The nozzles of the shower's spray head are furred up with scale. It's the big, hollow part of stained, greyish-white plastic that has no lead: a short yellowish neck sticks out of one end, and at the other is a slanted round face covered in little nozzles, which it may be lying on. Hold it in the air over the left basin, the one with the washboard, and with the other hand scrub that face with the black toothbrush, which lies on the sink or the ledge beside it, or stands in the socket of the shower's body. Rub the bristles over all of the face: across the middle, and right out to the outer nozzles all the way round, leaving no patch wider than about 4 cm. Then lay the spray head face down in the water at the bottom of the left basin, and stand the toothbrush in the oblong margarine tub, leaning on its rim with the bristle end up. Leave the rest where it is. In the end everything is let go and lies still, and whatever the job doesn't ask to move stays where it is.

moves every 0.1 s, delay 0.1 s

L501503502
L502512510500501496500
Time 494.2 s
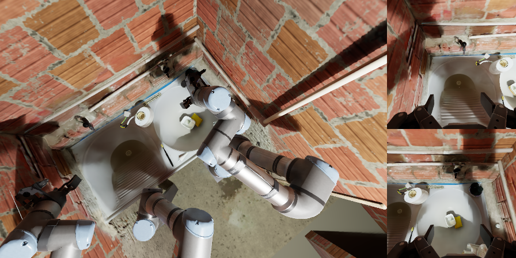C580 R497686324473588538581500559088 L365680227468586540582503558087

L506526521500502492500
L512545535499502487500
L521564549497503483500
L535583561494504479500
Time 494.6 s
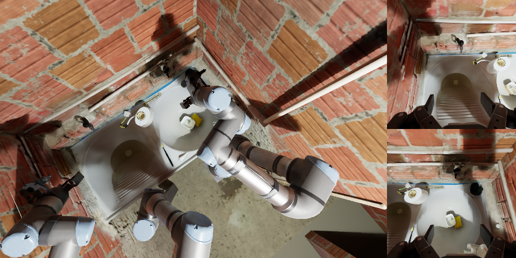C580 R497686324473588538581500559088 L367685231474588540582499557087

L552601570491505477500
L546582556492504482500
L562593557489504481500
L579603555486504481500
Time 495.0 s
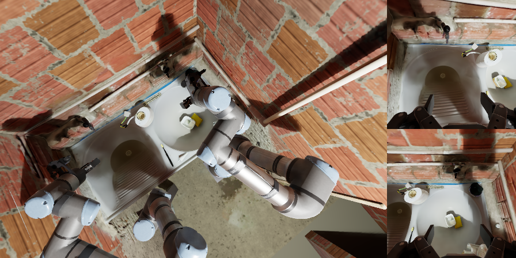C580 R497686324473588538581500559088 L376706246491593536583487554087

L567584542488503485500
L586597539484504485500
L567571526488503490500
L586585522484504490500
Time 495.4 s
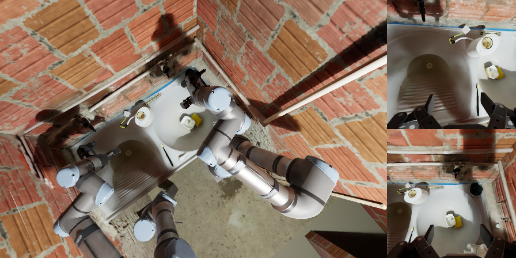C580 R497686324473588538581500559088 L393728257505597525583482553087

L603597513480504491500
L586580508483504493500
L600588497481504495500
L605590484479505497500
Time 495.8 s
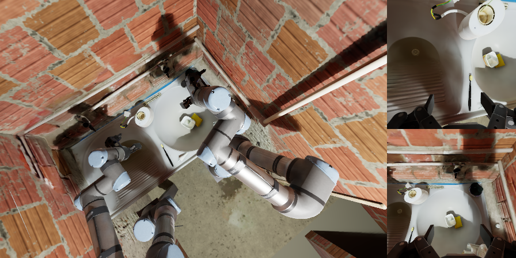C580 R497686324473588538581500559088 L415748262514598511583482553087

L584571483484504499500
L587573473483504500500
L583570465483504502500
L579567459483504503500
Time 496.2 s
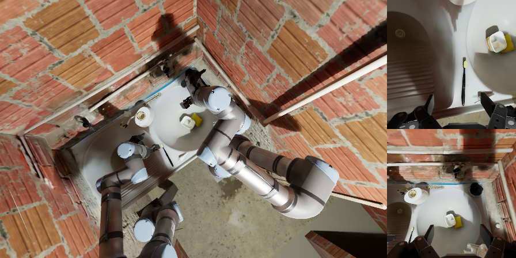C580 R497686324473588538581500559088 L437767258516599496585489552087

L569559459485504504500
L552545465489503504500
L533529476493502503500
L519517485496501502500
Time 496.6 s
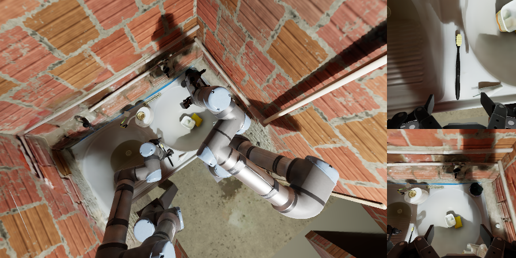C580 R497686324473588538581500559088 L452780250513598484586497551087

L510509492
L505504496
L502502498
hold
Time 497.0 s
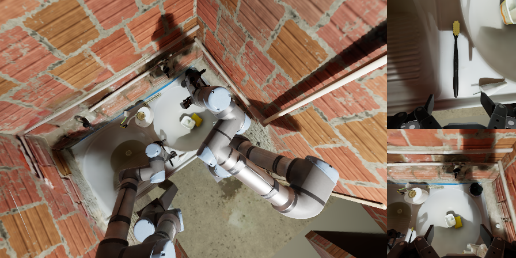C580 R497686324473588538581500559088 L457784246511598481587500550087

hold
hold
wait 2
L500504500500500500460
L501509499500500500460
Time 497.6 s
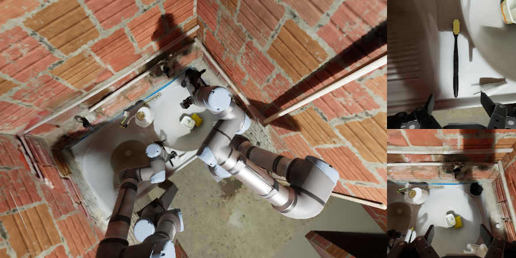C580 R497686324473588538581500559088 L457785246511597481587500550087

L501512498500500500460
L502514498
L502514498500500500464
L502511498500500500479
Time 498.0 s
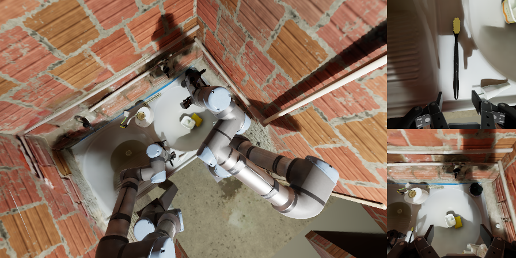C580 R497686324473588538581500559088 L457787246511597481587500550053

L501510498500500500491
L501510498500500500491
L501509498
L501509499
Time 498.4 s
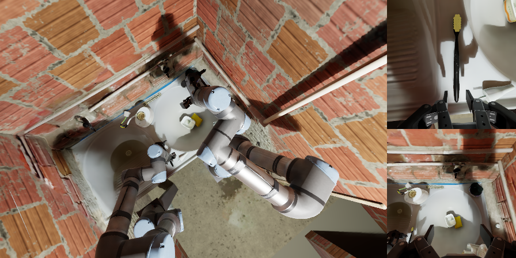C580 R497686324473588538581500559088 L458790245511598481587500550038

L501509499
L501508499
L501507499
L501507499
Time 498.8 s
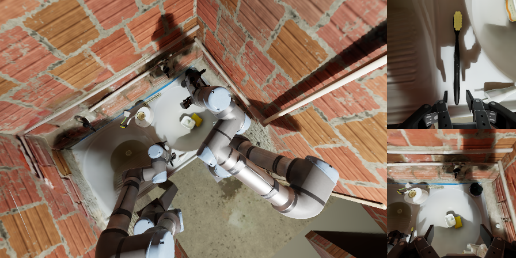C580 R497686324473588538581500559088 L458792245511598481587500550038

L501506499
L501505499
L501504499
L501504499
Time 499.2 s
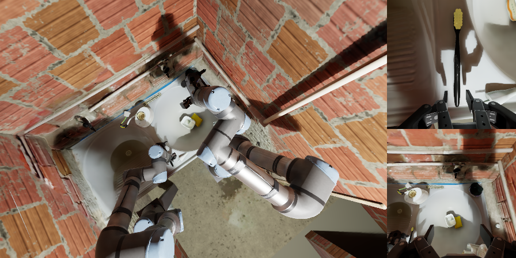C580 R497686324473588538581500559088 L458793245511598481587500550038

L501504499
L501504499
L501504500
L501504500
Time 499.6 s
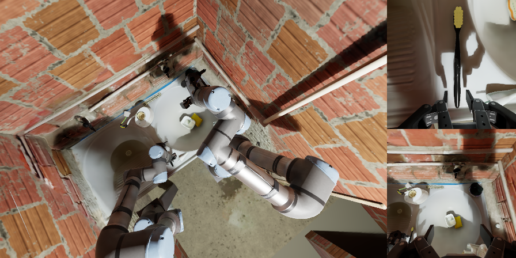C580 R497686324473588538581500559088 L458794244511598481587500550038

L501504500
L501504499
L501504499
L501504499
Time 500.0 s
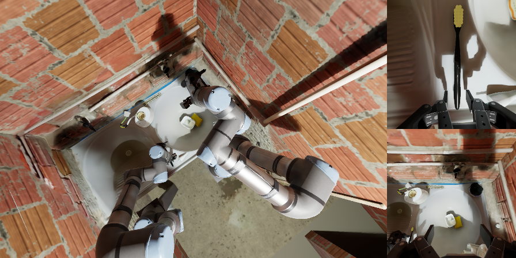C580 R497686324473588538581500559088 L458795244511598481587500550038

L501503500
L501502500
hold
hold
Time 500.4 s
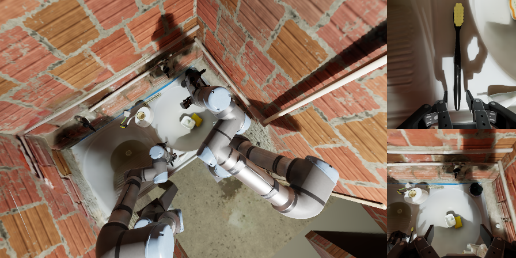C580 R497686324473588538581500559088 L458796244511598481587500550038

hold
L500500500500500500462
L500500500500500500462
L500500500500500500462
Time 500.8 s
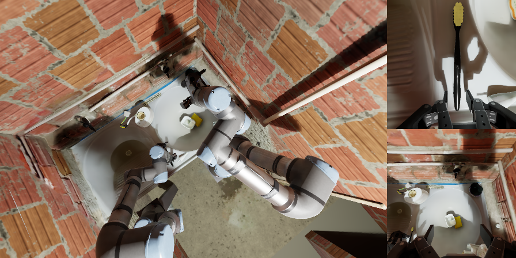C580 R497686324473588538581500559088 L459796244511598481587500550038

hold
L500500500500500500475
L500500500500500500486
L500500500500500500486
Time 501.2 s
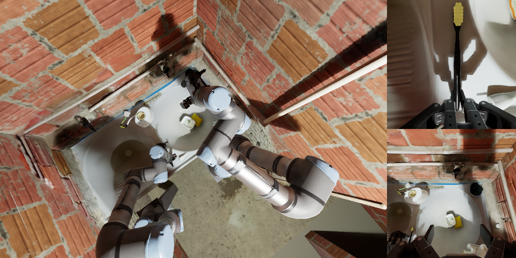C580 R497686324473588538581500559088 L459796244511598481587500550014

L500500500500500500486
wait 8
L497498501500502500490
L491491502501505498490
L481482504502510497490
L470471506504515495490
L462462506506519494490
L457457504507521493490
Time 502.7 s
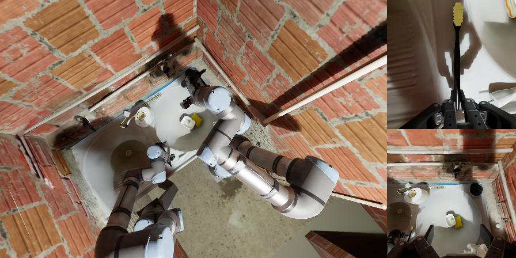C580 R497686324473588538581500559088 L455793245512597481590497544014

L457456502507522493490
L461460500506520494490
L469468499505516495490
L479478499503511497490
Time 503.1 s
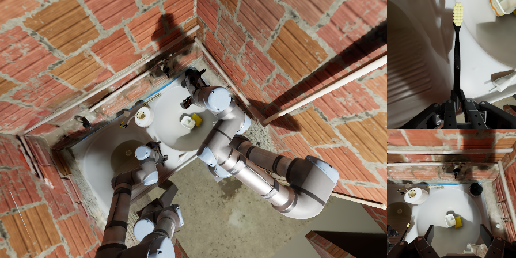C580 R497686324473588538581500559088 L445783245515598484596490527014

L487486500502506498490
L493492500501503499490
L496496501
L498497501
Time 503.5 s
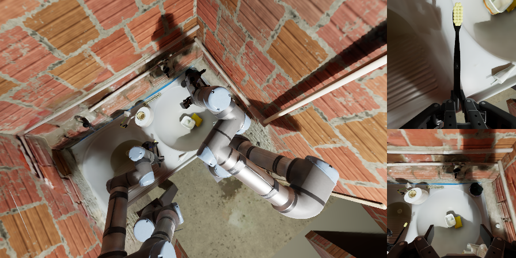C580 R497686324473588538581500559088 L441779245516598485597488520014

L499498501
hold
hold
hold
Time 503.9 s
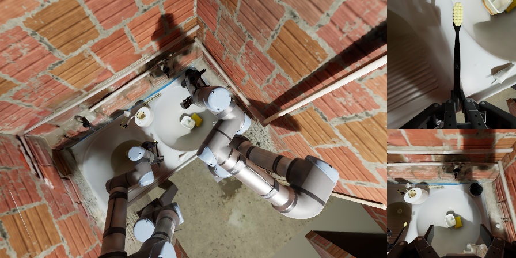C580 R497686324473588538581500559088 L441779245516598485597487520014

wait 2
L499501500
L497501500501502500490
L492501501502504499490
L487501501502506499490
L482501501503509498490
L476501502504511497490
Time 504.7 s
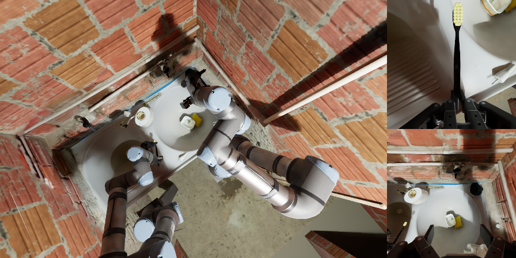C580 R497686324473588538581500559088 L439779246516598486598487517014

L471501502505513497490
L466501501505516496490
L461501500506518496490
L457501499507520496490
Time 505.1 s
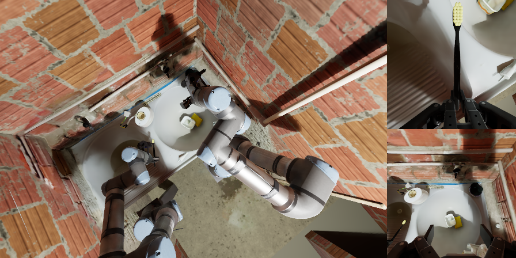C580 R497686324473588538581500559088 L434779246517598487598484508014

L453501498508521496490
L450501496508523496490
L448501494509524497490
L446501491509525497490
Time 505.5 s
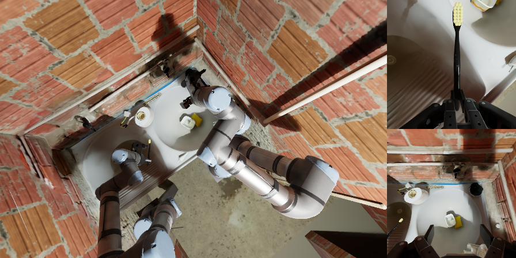C580 R497686324473588538581500559088 L422779246518598491597481488014

L444501489509526497490
L443502486510526498490
L443502484510527498490
L443502482510527499490
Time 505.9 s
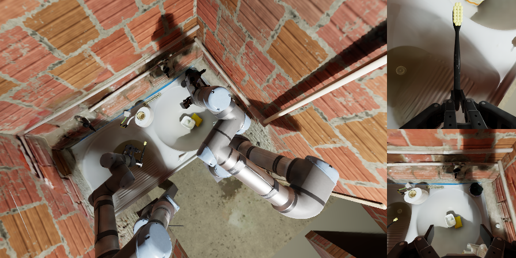C580 R497686324473588538581500559088 L408779244519598495592481466014

L445502480510527499490
L446502478509526499490
L448501476509525500490
L451501475509525500490
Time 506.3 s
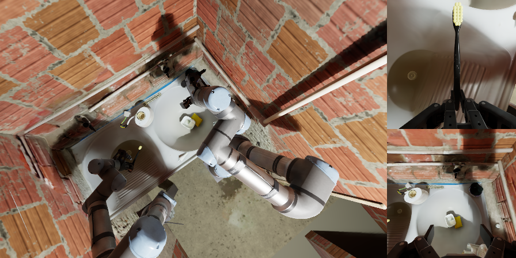C580 R497686324473588538581500559088 L395779240519598499582484445014

L453501474509524501490
L456501474508523501490
L460501475508521502490
L464501475507519502490
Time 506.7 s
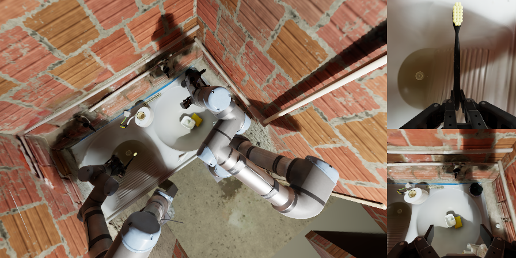C580 R497686324473588538581500559088 L383779234518598502569489429014

L468501477506517502490
L473501479505515501490
L478501482504513501490
L483501485503510501490
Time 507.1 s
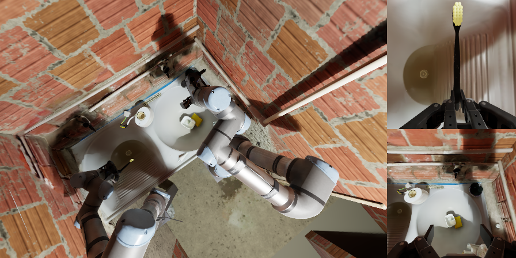C580 R497686324473588538581500559088 L375779228517598505558494419014

L488501489502507501490
L492501493502505501490
L495501496
L498501498
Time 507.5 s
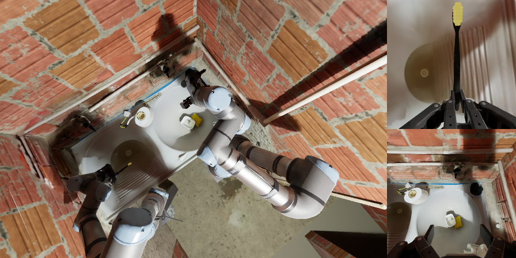C580 R497686324473588538581500559088 L371779225517598506553496415014

hold
hold
hold
hold
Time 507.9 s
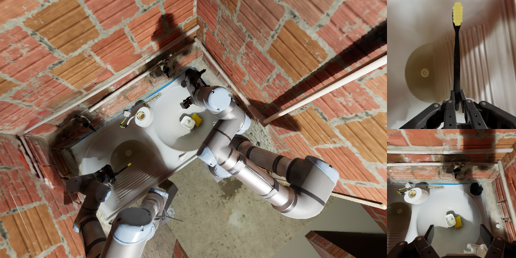C580 R497686324473588538581500559088 L371779225517598507551497414014

R499501500
R497505500499501500500
R494512500497503499500
R491521499495505498500
R487530498493508497500
R484539497491510495500
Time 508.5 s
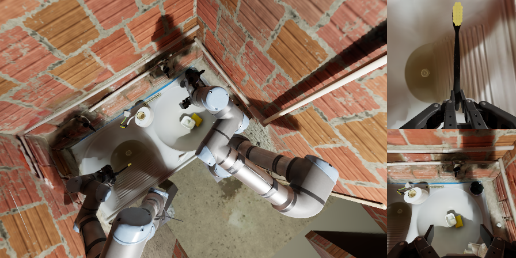C580 R496688324474589537582501557088 L371779225517598507551497414014

R481548495489513494500
R479555493488515493500
R478563491488517491500
R478569488488520490500
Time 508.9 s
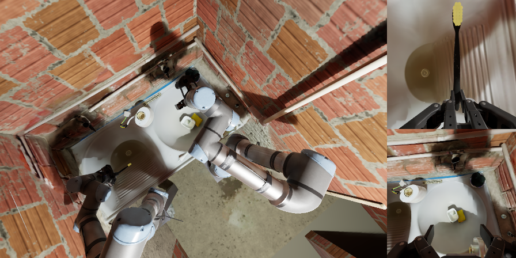C580 R492698323481593531587501549088 L371779225517598507551497414014

R479575485488522488500
R481580482489524486500
R484584478490525484500
R488586475492527482500
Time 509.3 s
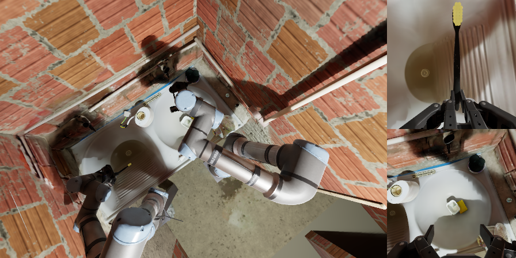C580 R486716320495597523594497533088 L371779225517598507551497414014

R493588472494528481500
R498588469497529479500
R504587467500529478500
R510585466503529477500
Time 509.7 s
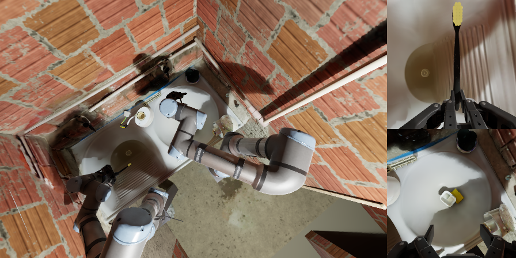C580 R484737314514598516598484511088 L371779225517598507551497414014

R517582465507529476500
R523578465510528475500
R529574466514528475500
R534568468517526475500
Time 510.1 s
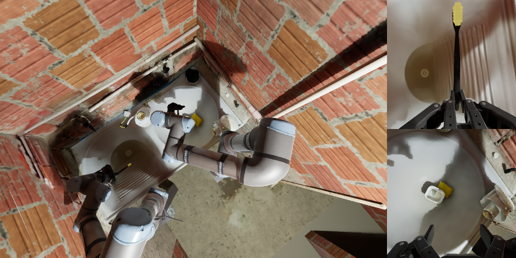C580 R486755306534593514594467489088 L371779225517598507551497414014

R539562470521525475500
R543555473524523476500
R546549476527520476500
R548542479529518478500
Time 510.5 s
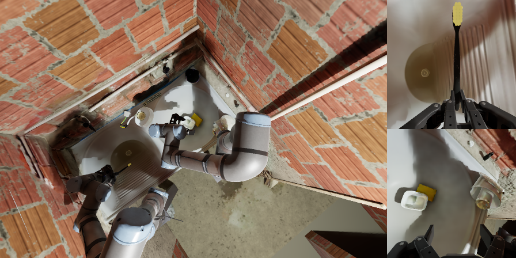C580 R495772298558580517578451461088 L371779225517598507551497414014

R549535483530515479500
R550528486532513481500
R549522490533511482500
R548516493533508484500
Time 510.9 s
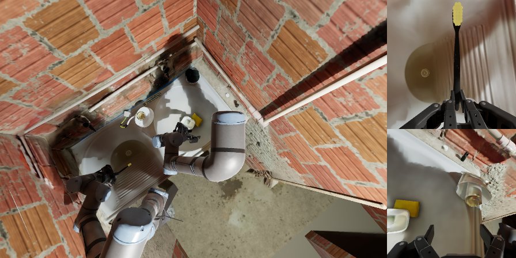C580 R506782293574562525562451439088 L371779225517598507551497414014

R545510496533506486500
R543506499532504488500
R539502501530502489500
R536499503529501491500
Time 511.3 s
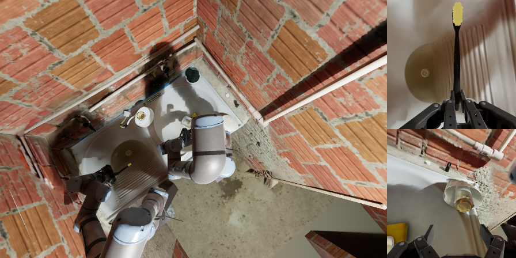C580 R517785292582544535553462424088 L371779225517598507551497414014

R532497504526500492500
R528495504524499493500
R523494504521498494500
R519494504518498496500
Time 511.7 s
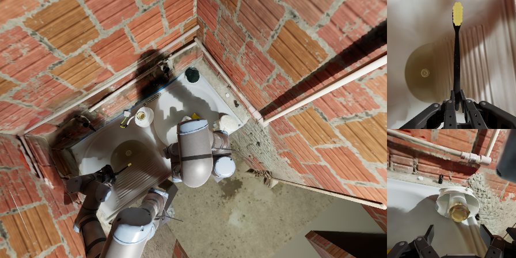C580 R525785292585530543550477417088 L371779225517598507551497414014

R515495504514498497500
R511496503510499498500
R507497502506499499500
R504498501504500499500
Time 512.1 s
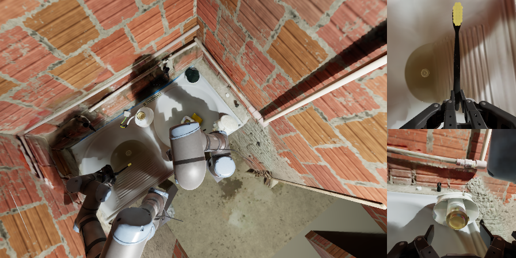C580 R529783293585522547551486415088 L371779225517598507551497414014

R502499501
hold
hold
hold
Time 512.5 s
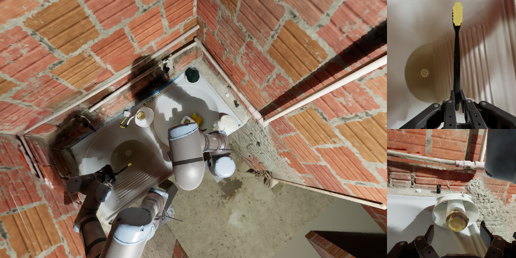C580 R530783293586520548551488415088 L371779225517598507551497414014

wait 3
R513505507498499498500
R539513521494499494500
R552516527492499493500
R547513523493499493500
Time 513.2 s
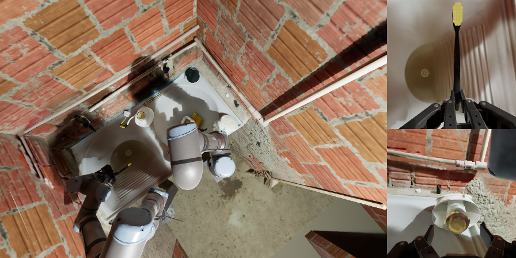C580 R533784295586519548551486415088 L371779225517598507551497414014

R534509516495499495500
R520505509497499497500
R511502504
R505501502
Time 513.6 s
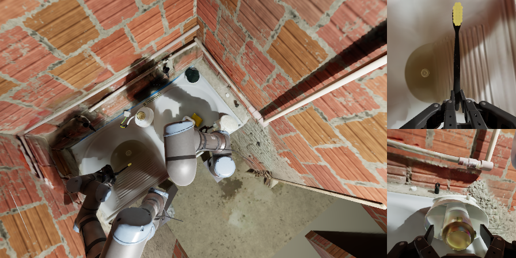C580 R542787300586517548550480416088 L371779225517598507551497414014

R503500501
hold
hold
hold
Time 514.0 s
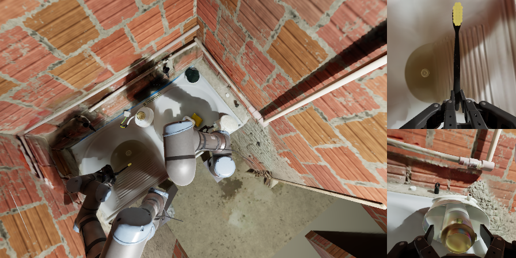C580 R543787300586517548551479416088 L371779225517598507551497414014

R499500500500500500460
R499500500500500500460
R499500500500500500460
hold
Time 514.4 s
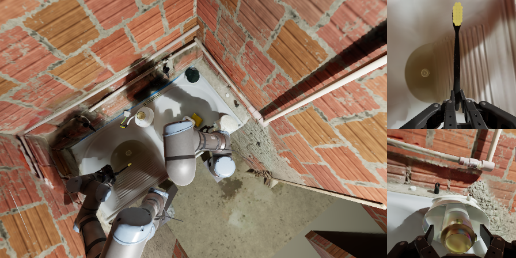C580 R543787300586517548551479417079 L371779225517598507551497414014

R499500500500501500460
R499500500500501500460
R500500500500500500460
R500500500500500500460
